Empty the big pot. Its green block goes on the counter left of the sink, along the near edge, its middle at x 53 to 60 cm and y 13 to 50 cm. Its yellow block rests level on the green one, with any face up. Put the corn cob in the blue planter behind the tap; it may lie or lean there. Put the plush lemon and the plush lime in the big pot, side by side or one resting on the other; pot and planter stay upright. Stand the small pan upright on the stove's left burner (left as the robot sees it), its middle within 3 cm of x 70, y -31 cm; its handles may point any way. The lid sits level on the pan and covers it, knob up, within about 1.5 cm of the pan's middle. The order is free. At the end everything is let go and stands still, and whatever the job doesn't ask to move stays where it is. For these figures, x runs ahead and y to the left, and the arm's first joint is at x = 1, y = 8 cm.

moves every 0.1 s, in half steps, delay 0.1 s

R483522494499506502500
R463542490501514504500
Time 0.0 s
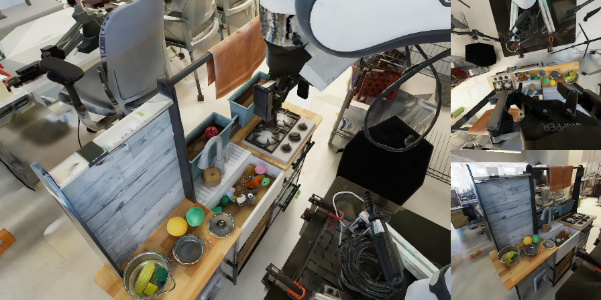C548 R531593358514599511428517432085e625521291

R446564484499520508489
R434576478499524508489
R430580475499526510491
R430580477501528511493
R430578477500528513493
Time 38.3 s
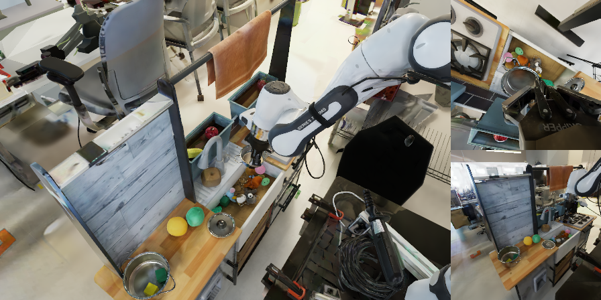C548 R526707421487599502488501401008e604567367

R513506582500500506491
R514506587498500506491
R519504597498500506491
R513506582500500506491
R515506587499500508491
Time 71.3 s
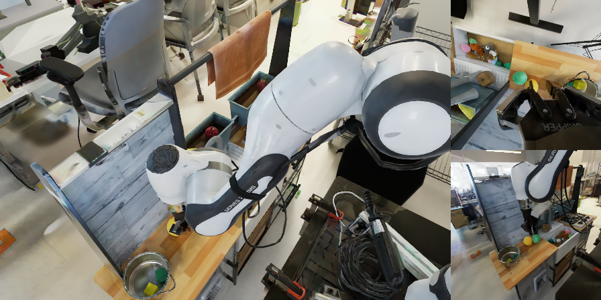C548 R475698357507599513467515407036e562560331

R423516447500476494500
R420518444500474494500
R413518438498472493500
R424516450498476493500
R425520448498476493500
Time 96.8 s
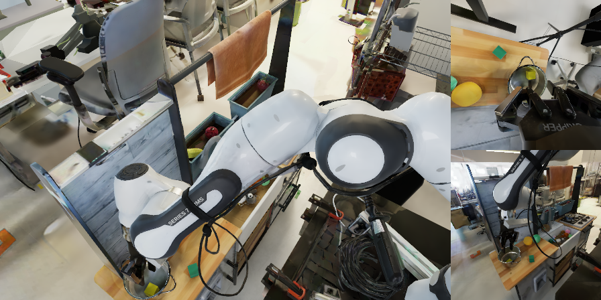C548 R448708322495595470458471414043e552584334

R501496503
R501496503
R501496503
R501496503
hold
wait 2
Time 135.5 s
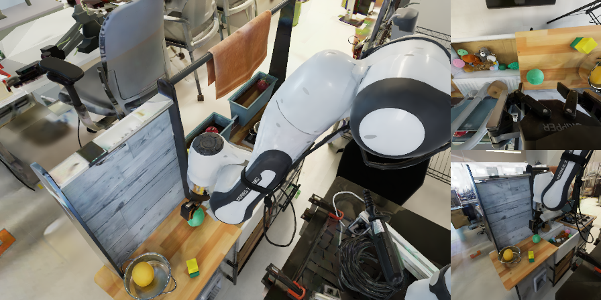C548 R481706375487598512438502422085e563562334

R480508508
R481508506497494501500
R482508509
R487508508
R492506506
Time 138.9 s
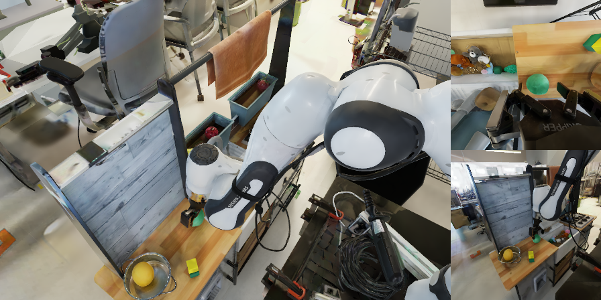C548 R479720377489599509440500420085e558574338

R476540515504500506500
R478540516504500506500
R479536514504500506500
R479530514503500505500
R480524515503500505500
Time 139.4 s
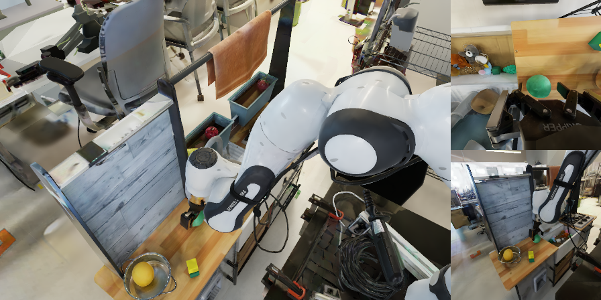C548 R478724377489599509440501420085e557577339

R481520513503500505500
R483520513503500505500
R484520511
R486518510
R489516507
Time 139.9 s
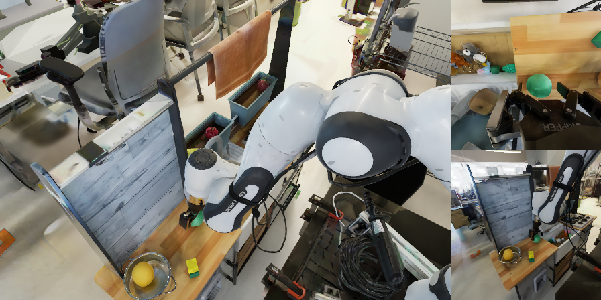C548 R477725378488599510440500420085e557579339

R494508504
R497502503
hold
R500494500
R503494499
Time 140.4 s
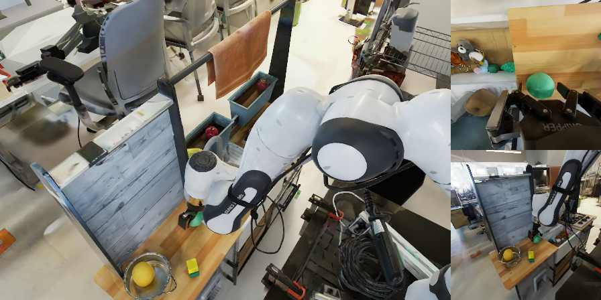C548 R475727379486599510440500420085e556582339

R503496497
R505496497
R505496497
R505496497
R505496497
R505496497
R505496497
R505496497
R505496497
R505496497
R505496497
R504498499
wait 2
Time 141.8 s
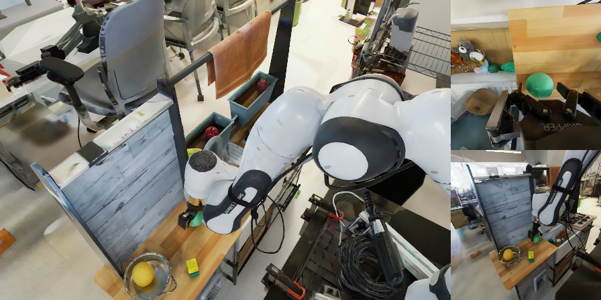C548 R476727379487599510440500420085e556581339

hold
hold
hold
R500500500500500500460
R500500500500500500460
R500500500500500500460
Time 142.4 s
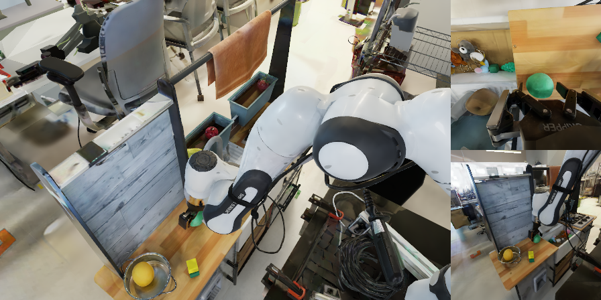C548 R476727379487599510440500420073e556581339

R500500500500500500460
R500500500500500500460
R500502500500500500460
R500502500500500500460
R500502500500500500460
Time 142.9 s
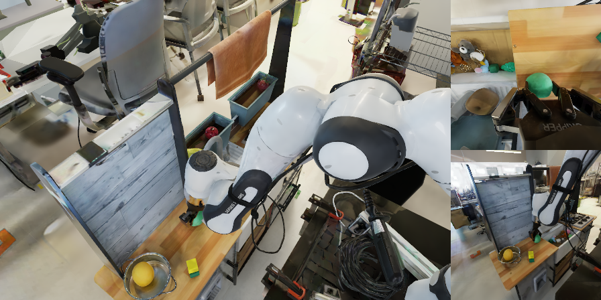C548 R476727379487599510440500420057e556580339

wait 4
R506476496
R512450489
R527418469
R540390448
R536380417
R527378393498500499490
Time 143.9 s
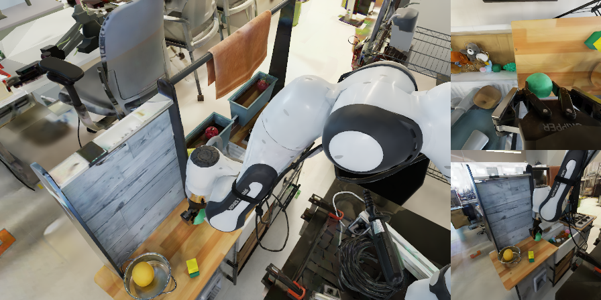C548 R478718376487599510440500420057e558573337

R500408391497500497490
R478440396496498494490
R459466407494498492490
R462486437496500494490
R451494444495502496490
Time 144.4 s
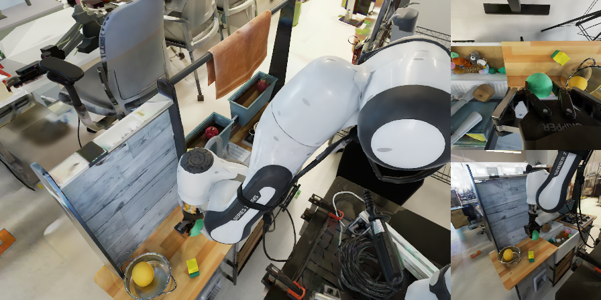C548 R476704356491599508444502418057e560559327

R438496444493502496490
R425496435493500496490
R429500447492502497490
R425506441492502497490
R423510439492502497490
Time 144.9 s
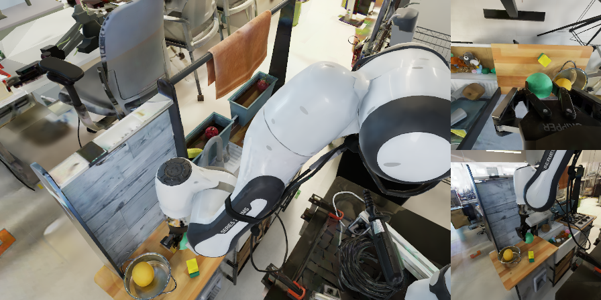C548 R470702347494600507446503416057e558560323

R415512432491502497490
R426512444492502497490
R421514438491502497490
R420514436491502497490
R413516427489502496490
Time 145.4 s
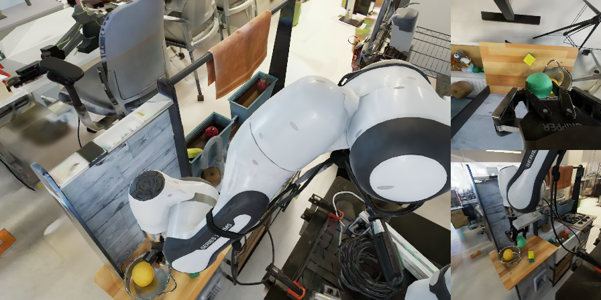C548 R460702335499600504448503414057e554565319

R425514441491502497490
R436540451492504499490
R449560462492504499490
R458572469494506500490
R464562475493506502490
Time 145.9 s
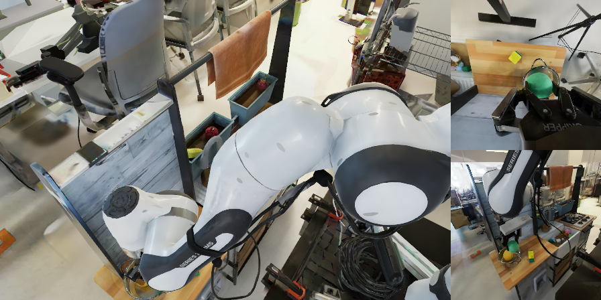C548 R454706326501600503450503413057e549572317

R468556481493506502490
R473546487494506504490
R474540489494506504490
R476534490496506505490
R474530489496506505490
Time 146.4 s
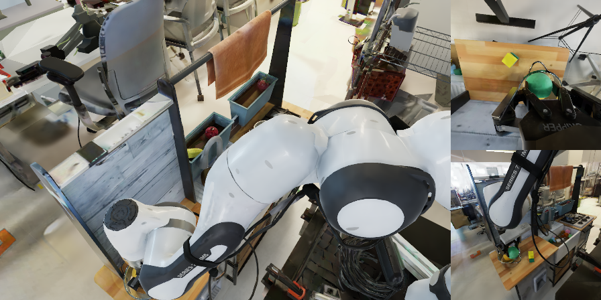C548 R454713325503600502450503413057e547578316

R476528490496506507490
R476530490496506507490
R478532491496506505490
R480532491496506505490
R477528492498506506490
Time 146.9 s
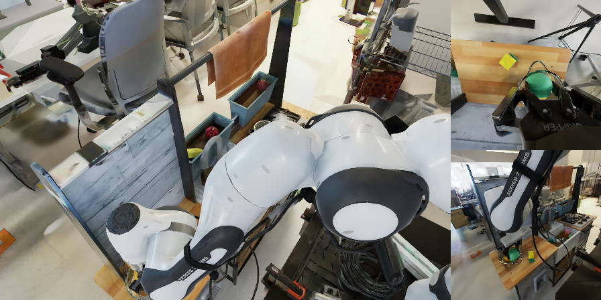C548 R454717324503600501450502413057e546580316

R475522492497506508490
R475516494498506506490
R476514496498506506490
R476512496498506506490
R476512496498504506490
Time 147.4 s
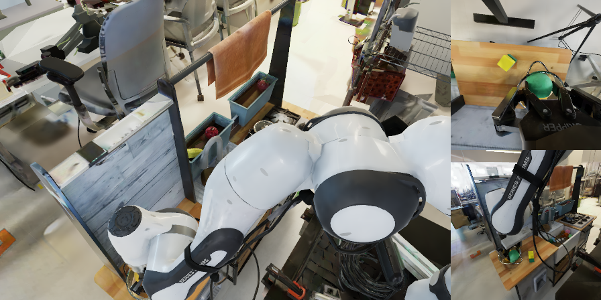C548 R454718324503600501450502414057e546581316

R478512497498504506490
R482510496
R490506499
R496502501
hold
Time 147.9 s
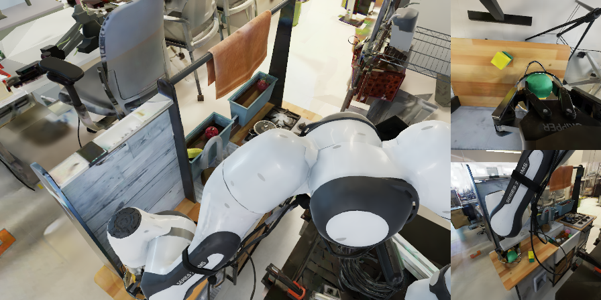C548 R451720323500600500448500415057e545584316

hold
R502496501
R504496499
R504498499
R504498499
R504498499
R504498499
R504498499
R504498499
R504498499
R504496499
R504498499
R504498499
R504498499
R504496501
R502496501500500500518
R502496501500500500518
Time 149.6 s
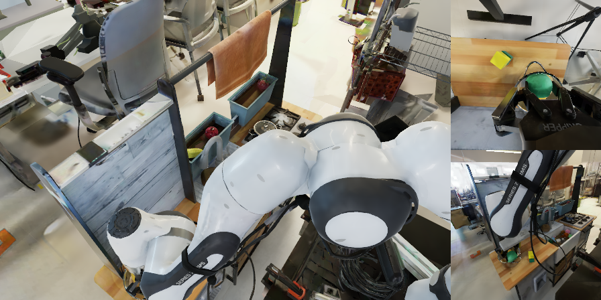C548 R451720323500600500448500415057e545584316

R502498501500500500518
R502498501500500500512
hold
hold
hold
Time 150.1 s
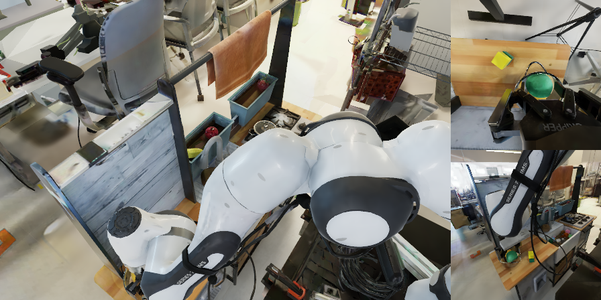C548 R452720323500600500448500415075e546583316

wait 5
R503478499
R507454498
R511424499
R515404499
R544396519
R575398540
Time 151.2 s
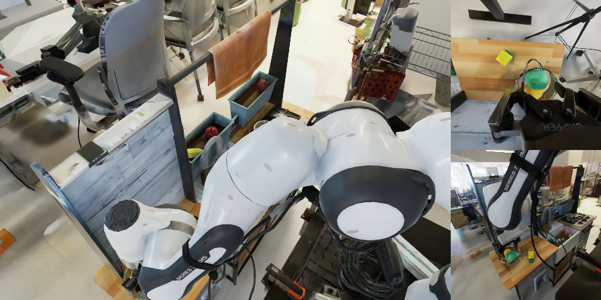C548 R451711324498600501448500415075e548576316

R589416548497500495500
R591430549497498495500
R567456526497496497500
R541476503496496499500
R517490487496496501500
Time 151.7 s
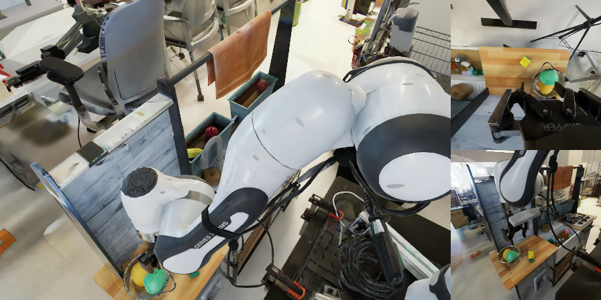C548 R463697334500600502447502416075e555561319

R504498482496496501500
R499498485496496501500
R495498490
R494498494
R496498499
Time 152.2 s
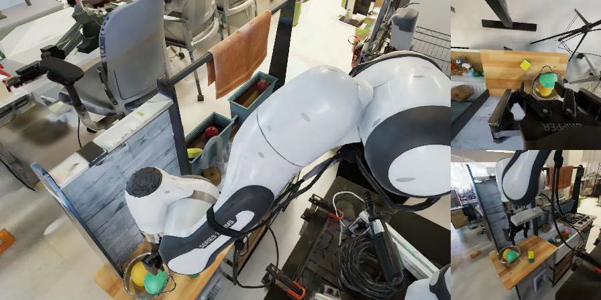C548 R465697332501600501448501415075e557559319

hold
hold
hold
hold
hold
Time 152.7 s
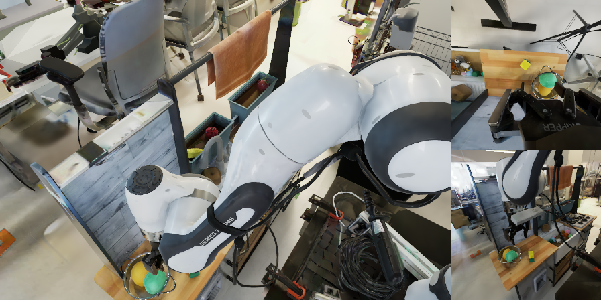C548 R464696332500600500448500414075e557559320

hold
hold
hold
hold
hold
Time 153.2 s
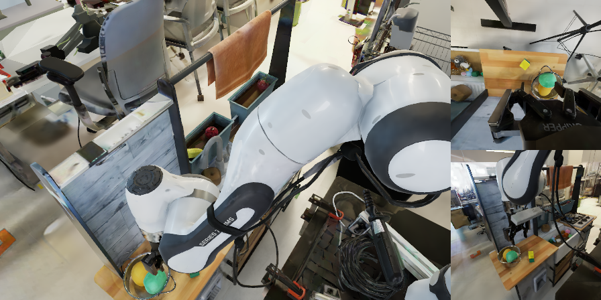C548 R464696332500600500448500414075e557559320

hold
hold
hold
hold
hold
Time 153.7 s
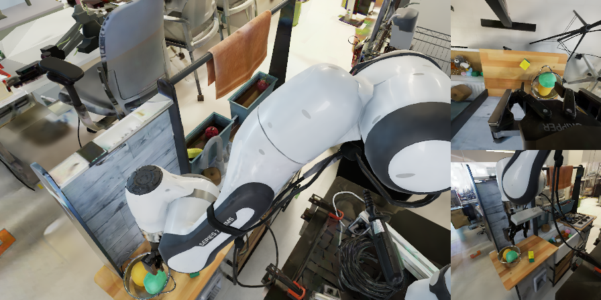C548 R464696332500600500448500414075e557559320

done
